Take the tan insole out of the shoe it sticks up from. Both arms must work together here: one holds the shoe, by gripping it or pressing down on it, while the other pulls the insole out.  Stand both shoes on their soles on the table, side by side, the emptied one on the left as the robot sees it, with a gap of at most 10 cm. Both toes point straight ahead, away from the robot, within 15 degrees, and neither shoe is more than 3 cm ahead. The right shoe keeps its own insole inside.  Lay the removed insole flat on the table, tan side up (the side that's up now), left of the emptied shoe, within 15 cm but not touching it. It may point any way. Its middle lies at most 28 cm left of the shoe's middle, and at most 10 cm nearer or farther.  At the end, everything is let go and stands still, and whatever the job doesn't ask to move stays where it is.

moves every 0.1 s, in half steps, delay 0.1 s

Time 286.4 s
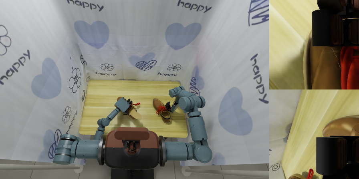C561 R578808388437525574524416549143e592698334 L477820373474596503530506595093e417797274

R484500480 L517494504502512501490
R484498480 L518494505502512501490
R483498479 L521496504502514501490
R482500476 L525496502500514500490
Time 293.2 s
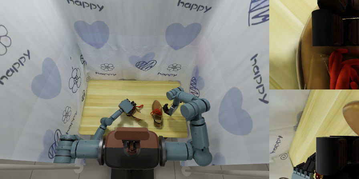C561 R568787374437525573524416549143e587678320 L486827371478598497535511593087e412798281

L500474500503500502490
L501472498505500503490
L503482499
L502494501
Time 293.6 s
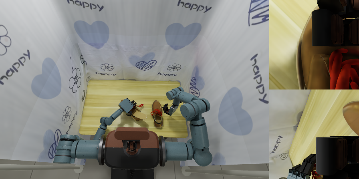C561 R568787374437525573524416549143e587678320 L486822371477597499535510593087e415797279

hold
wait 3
L504502498499504502490e501500503
L512508493498512503490e500498514
L522514488495524504490e496498528
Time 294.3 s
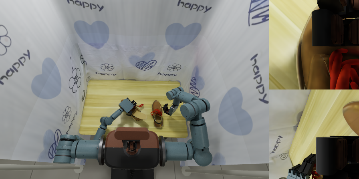C561 R568787374437525573524416549143e587678320 L487822371476597499537510592087e416797280

L530514484493534503490e493496543
L531506485494540501490e491492551
L529496485498542499490e491490554
L527486489502540494490e491488551
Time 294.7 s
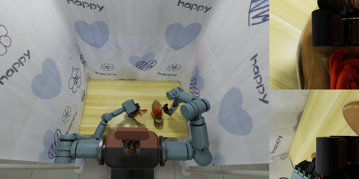C561 R568787374437525573524416549143e587678320 L493825367474596503560514579087e414796289

L522480493503534492490e492488545
L514480497504526493490e493490536
L508484498503516495490e497492522
L503492499499506497490e499496509
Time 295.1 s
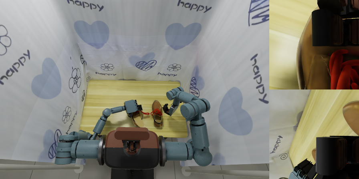C561 R568787374437525573524416549143e587678320 L497821365480597511577509563087e413794297

hold
hold
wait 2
L502504504e502498504
L507512507499506502490e508492513
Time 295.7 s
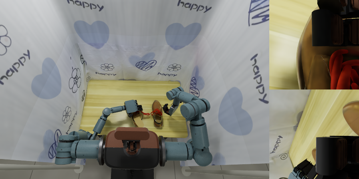C561 R568787374437525573524416549143e587678320 L497821365481597511578509561087e413793298

L513520509498512503490e516484527
L520520510496514502490e520478535
L524520506496516499490e524474540
L528516504496518499490e526470541
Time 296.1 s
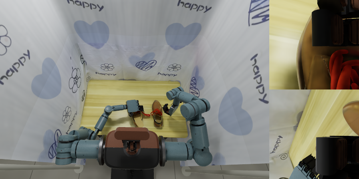C561 R568787374437525573524416549143e587678320 L500826367480597511583511554087e416789304

L530512498494518498490e527466539
L528504497496514495490e523470534
L523502494496512495490e518476524
L513500494497508498490e512484515
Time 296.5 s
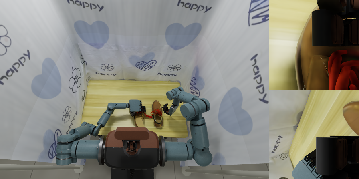C561 R568787374437525573524416549143e587678320 L506828367483598511589511544087e421784311

L507498497e504494505
hold
hold
hold
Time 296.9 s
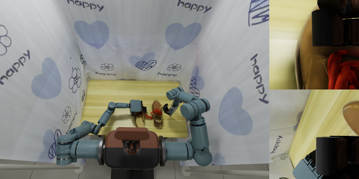C561 R568787374437525573524416549143e587678320 L507828366484598510590511541087e422782313

hold
R489502491497498501500e500500500
R464504464492492502500e499500497
R431504434486484503500e501498496
R409500412483478503500e500498493
R401492402485472505500e500498493
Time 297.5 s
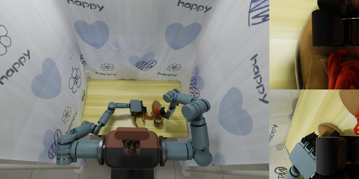C561 R557788364431529566521421557144e587678320 L507828366484598510590511541087e422782313

R406482403489468502500e498496492
R420476414493470500500e497496491
R440478435497476501500e497496493
R464486460499486502500e499496494
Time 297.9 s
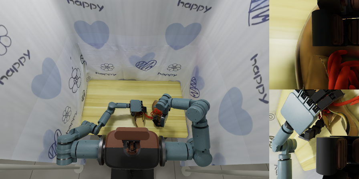C561 R539784345419533548509426567144e586677318 L507828366484598510590511541087e422782313

R487494484499494502500e499498497
hold
hold
hold
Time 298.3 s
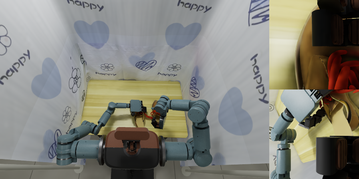C561 R536783341416533544506426567144e585678319 L507828366484598510590511541087e422782313

hold
R488530490501494498500e487516516
R453592455499484502500e465556546
R419626409493474510500e450588563
R425594403491476513500e458576546
R466538447494488506500e481534518
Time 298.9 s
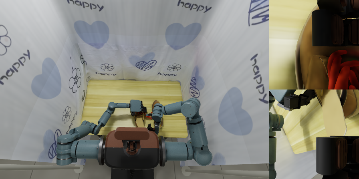C561 R524801330410529533502427568144e580688326 L507828366484598510590511541087e422782313

R493508488
hold
hold
hold
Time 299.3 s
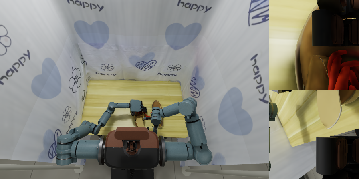C561 R522803326409529530500428570144e578692328 L507828366484598510590511541087e422782313

R492506497500492507482
R482512495500486514481
R479514496498488513479
R479514496500488512483
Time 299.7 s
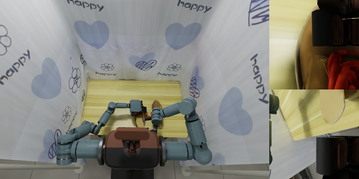C561 R519805325405523523500428570118e578694329 L507828366484598510590511541087e422782313

R478514497500486514478
R479514496500486514484
R479514496498488513479
R479514496498486513483
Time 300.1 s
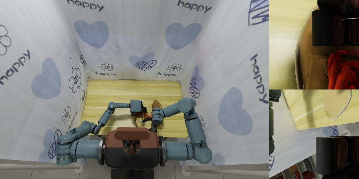C561 R514808324402513513500428570081e579699332 L507828366484598510590511541087e422782313

R481514497500488512477
R481514497500488512482
R484512499499492509471
R489510502499498504476
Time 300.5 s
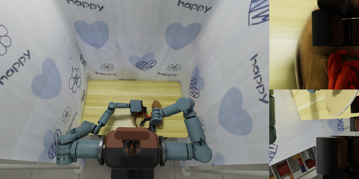C561 R510811324400504503500428570038e580705335 L507828366484598510590511541087e422782313

R492508505501498503479
R494506506500500500484
R496502502500500500494
hold
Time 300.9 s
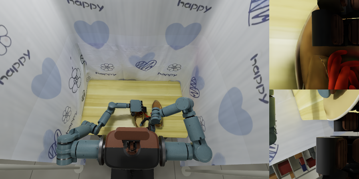C561 R509812325400502502500428570006e580707335 L507828366484598510590511541087e422782313

R500486500
R500472500
R500450500
R500432500497500501500
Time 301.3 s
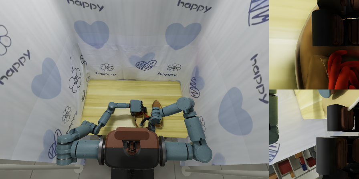C561 R508808325400502502500428570000e581704335 L507828366484598510590511541087e422782313

R499412504494500501500
R499398509493502500500
R498392511493502500500
R498392511492500502500
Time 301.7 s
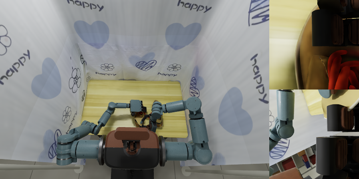C561 R509789325400503502499432573000e587695331 L507828366484598510590511541087e422782313

R498392511
R495392511497502501500
R490394515504502501500
R486394517511500502500
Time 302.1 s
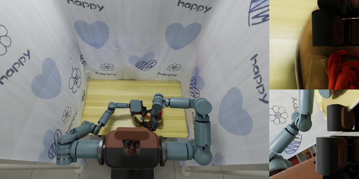C561 R508766327400503502500434576000e591686326 L507828366484598510590511541087e422782313

R486402517516500501500
R488410518519500500500
R493434514526500500500
R496454514533500500500
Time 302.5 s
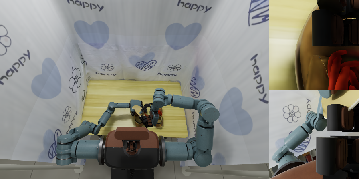C561 R506746330400502502500426567000e590677318 L507828366484598510590511541087e422782313

R500464512536500500500
R500468512537500502500
R501482506521498501500
R502494501
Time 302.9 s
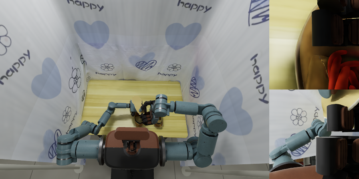C561 R505739332400500503501412547000e591669308 L507828366484598510590511541087e422782313

hold
hold
hold
hold
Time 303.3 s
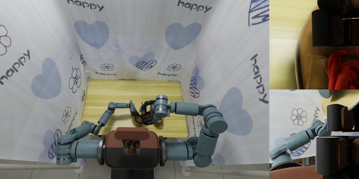C561 R505739332400501502500411546000e591669307 L507828366484598510590511541087e422782313

hold
L500500500500500500518
L500502500500500500518
L493502503502502501538
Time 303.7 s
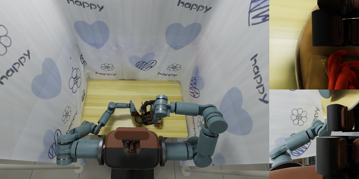C561 R505739332400501502500411546000e591669307 L507828366484598510590511541089e422782313

L488500504503502502525
L483490503503502502518
L482480505503502502510
L483452511503498502511
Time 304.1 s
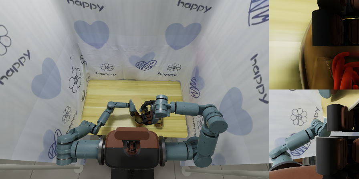C561 R505739332400501502500411546000e591669307 L505826367483598511591511540118e420782313

L487426513503496499508
L475428534504486501507
L462436551502474501500
L456440560503470499500
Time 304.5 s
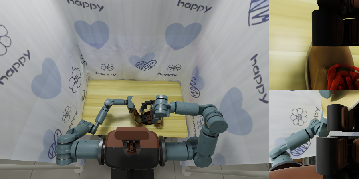C561 R505739332400501502500411546000e591669307 L501812371482598510587511547129e416783314

L453444565504470501500
L453444565502470501505
L453442565502470501505
L453440565504470501505
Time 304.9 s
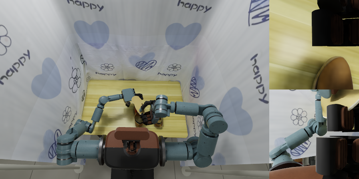C561 R505739332400501502500411546000e591669307 L491800384480598505574512566132e411783317

L453440565504468501500
L451440564502468501505
L451440564502470501500
L473466537502482501500
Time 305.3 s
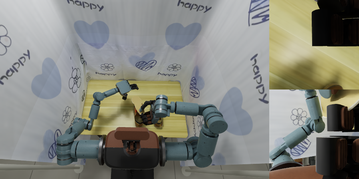C561 R505739332400501502500411546000e591669307 L481787397479598501556511582137e409780321

L493490510
hold
hold
hold
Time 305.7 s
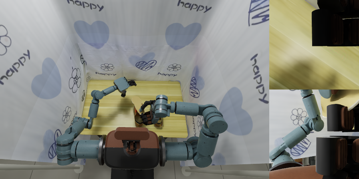C561 R505739332400501502500411546000e591669308 L478784401479598500552511585137e409778323

R498504506e498502503
R491516521500504500500e492512516
R481532540499506502500e484526535
R471550555499506504500e478542552
R466570566499508504500e473556564
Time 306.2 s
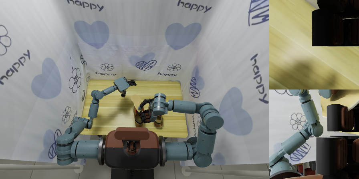C561 R503743339400499506503411546000e589673313 L478784401479598500552511585137e409778323

R461588570498506503500e465572568
R457606570498506503500e460588569
R452622562499508504500e457602565
R449632548498506506500e457612555
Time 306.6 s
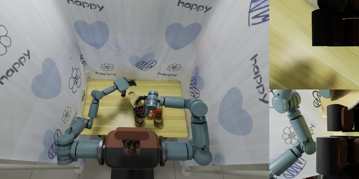C561 R494763355401496511509411545000e581690326 L478784401479598500552511585137e409778323

R447640530498504506500e454620544
R445642514499504504500e453626532
R444638494499502504500e453626517
R443630477498500506500e456618502
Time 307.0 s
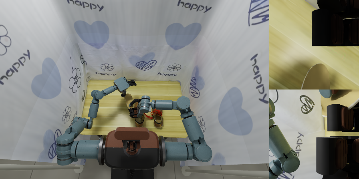C561 R483792362401492515514411543000e572714335 L478784401479598500552511585137e409778323

R445616464498498506500e461608491
R449600457498498506500e463596483
R454582453498498506500e471582479
R461562458498498506500e476564477
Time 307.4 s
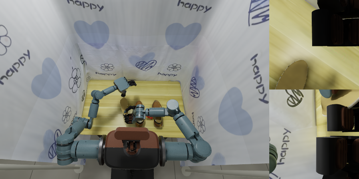C561 R472815356402487514518412543000e564736333 L478784401479598500552511585137e409778323

R471542464e483544482
R484524477501500503500e490526489
R494510491e498510496
hold
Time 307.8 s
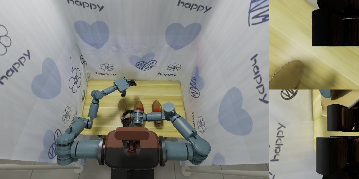C561 R467822350402485514520412543000e561745330 L478784401479598500552511585137e409778323

hold
hold
hold
R499492497500498500526
R501484496500498500526
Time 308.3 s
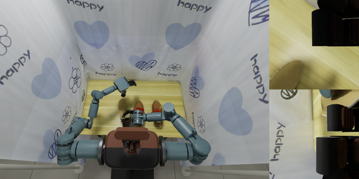C561 R467822350402484514520412543000e561745330 L478784401479598500552511585137e409778323

R501480491499500502536
R503478488500500500521
R503476481500500500522
R505474474500500500514e517502506
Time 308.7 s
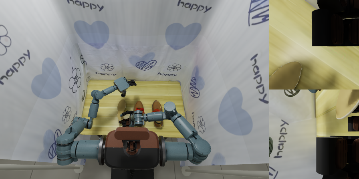C561 R467818347402484513520412544046e562742331 L478784401479598500552511585137e409778323

R506462473500498500514e519498508
R504452472500498500510
R504430479500500500519
R504410483500500500515
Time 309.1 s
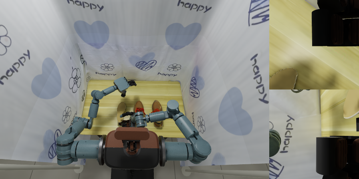C561 R468809341402484513520413544067e565739333 L478784401479598500552511585137e409778323

R502400494502500501532
R500398500502498501526
R501440503502498501511
R501484503
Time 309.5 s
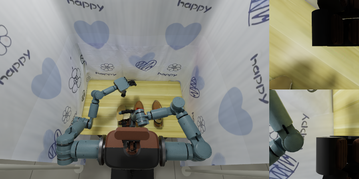C561 R468790340402484513520413544101e567728335 L478784401479598500552511585137e409778323

hold
hold
hold
R498512506e498512499
